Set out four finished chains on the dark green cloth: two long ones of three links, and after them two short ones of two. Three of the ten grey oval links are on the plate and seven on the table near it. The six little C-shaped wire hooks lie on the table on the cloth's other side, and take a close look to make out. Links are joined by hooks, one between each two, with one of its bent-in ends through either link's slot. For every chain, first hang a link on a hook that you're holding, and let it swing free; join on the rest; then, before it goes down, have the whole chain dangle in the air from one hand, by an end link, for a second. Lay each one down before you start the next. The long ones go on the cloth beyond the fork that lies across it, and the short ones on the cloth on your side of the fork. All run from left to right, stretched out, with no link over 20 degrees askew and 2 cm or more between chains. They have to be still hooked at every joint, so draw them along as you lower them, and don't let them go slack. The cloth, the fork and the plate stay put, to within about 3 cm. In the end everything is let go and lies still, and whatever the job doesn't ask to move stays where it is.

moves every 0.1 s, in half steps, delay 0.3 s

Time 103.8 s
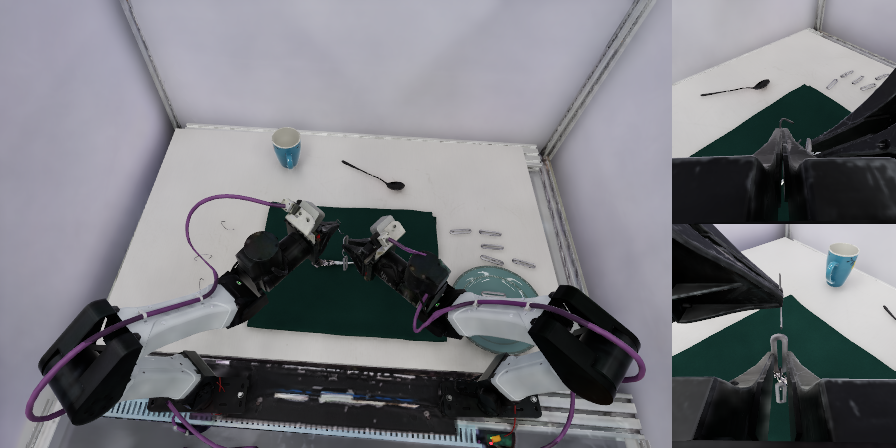C557 R507684362428503569569499572012 L502674367569501572573500431001

hold
hold
hold
R500494500
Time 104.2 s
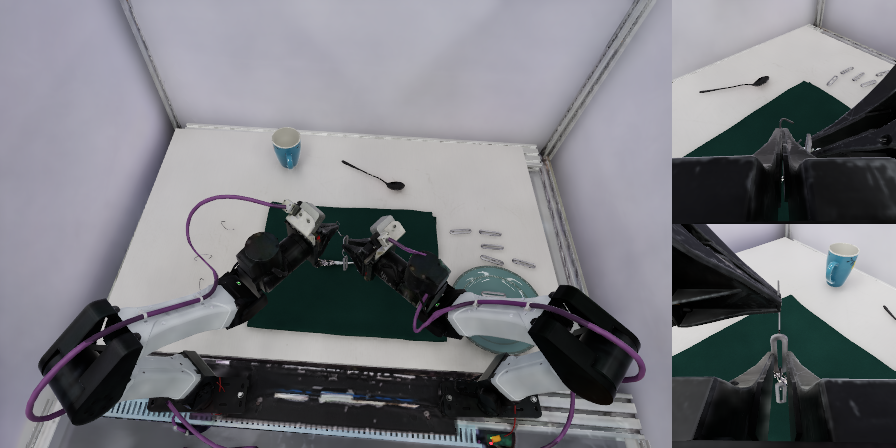C557 R507684362428503569569499572012 L502675367569503572572500431001

R499486502
R499478502
R498472503
R499470502
R495476504
R492488507
R491494508
R490498510
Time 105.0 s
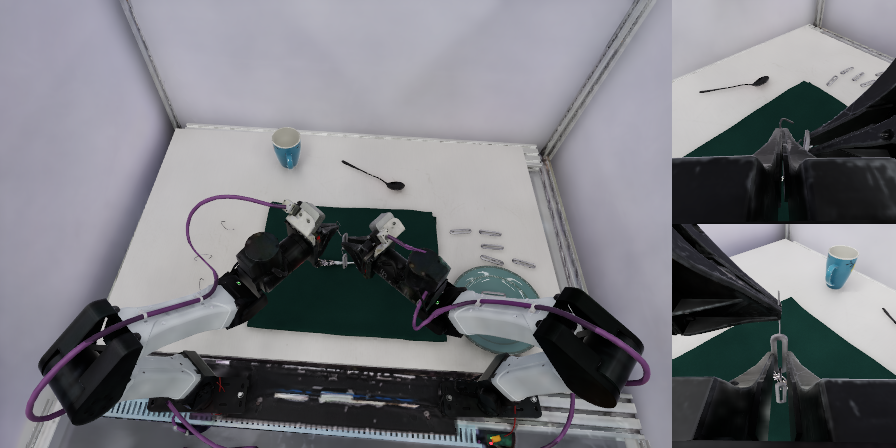C557 R506682362428503569569499572012 L502675367569503572572500431001

R486504512
R489502512
R491496508
R496488505
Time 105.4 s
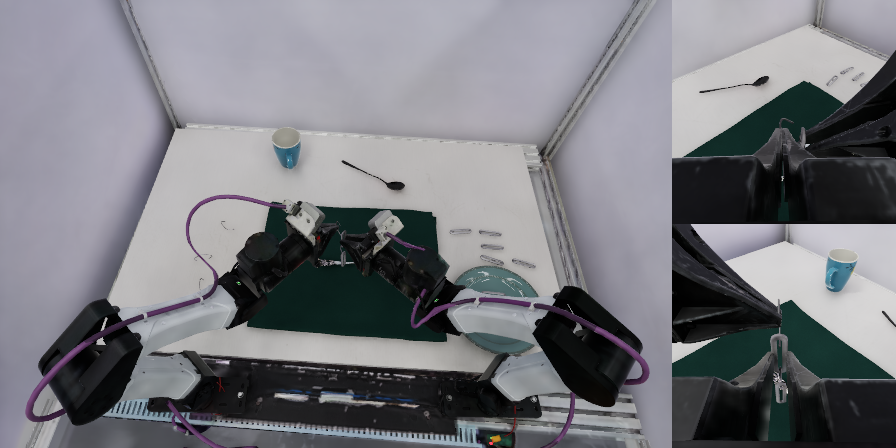C557 R505682363428503569569499572012 L502675367569503572572500431001

R496484505
R496484505
R496484505
R498486503
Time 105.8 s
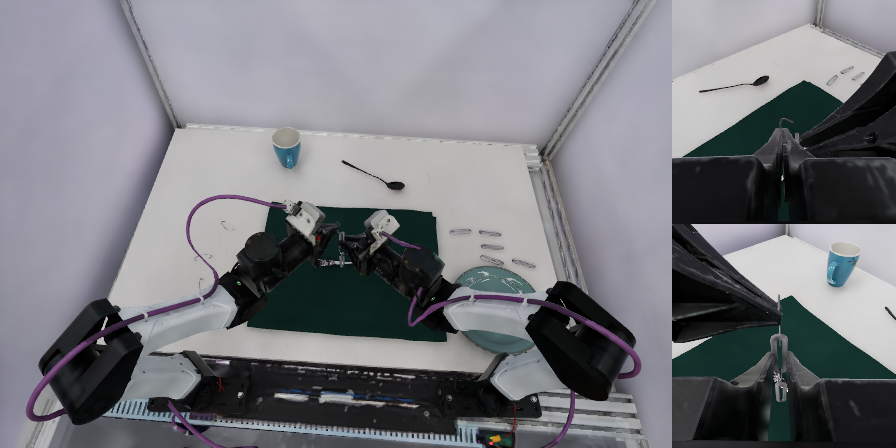C557 R505684364428505569569499572012 L502675367569503572572500431001

R499492502
R500496500
hold
hold
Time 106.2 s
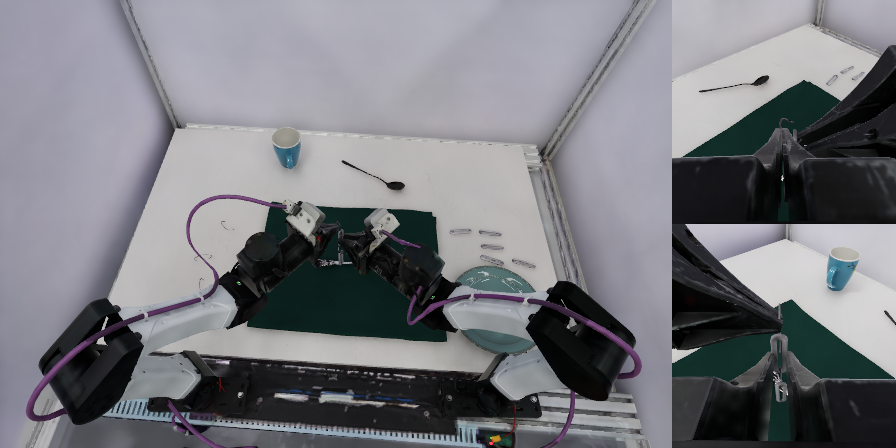C557 R504682364428503569569499572012 L502675367569503572572500431001

R500506500
R500516500
R500524500
R501536498
R504534498
R506528495
R508524493497500498516
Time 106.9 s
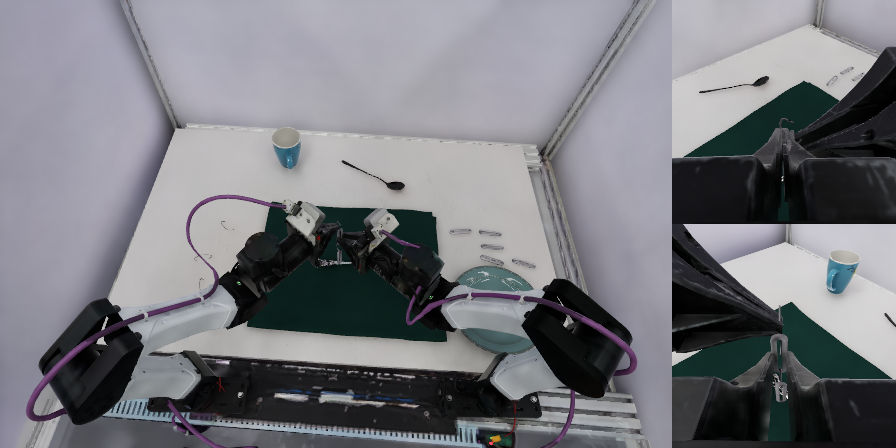C557 R503682365428502569569499572012 L502675367569502572572500431001

R509524492497500498516
R509528492495500496514
R509530492495500496500
R508528493494500495500
